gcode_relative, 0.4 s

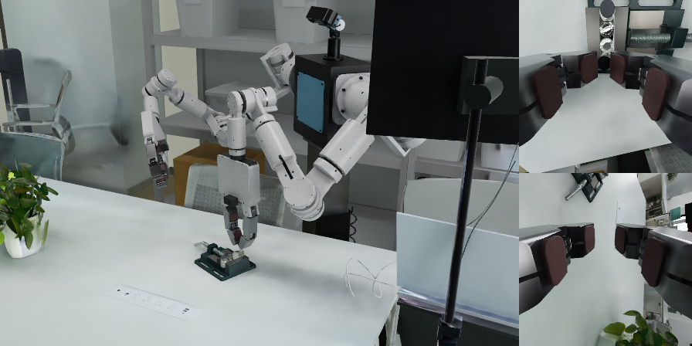R 606 -86 193, 10 86 -51, 40 43 81, 38. L 423 253 80, -2 3 -100, 31 -95 -4, 21. Camera 903 1738 885, -32 -88 -34, -94 34 0

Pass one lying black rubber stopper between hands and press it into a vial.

T1 G91 G1 X0.0 Y0.0 Z0.0 A0.0 B0.0 C0.0 S38.0
T2 G91 G1 X15.8 Y-0.8 Z-1.5 A-4.0 B-1.3 C0.3 S20.9
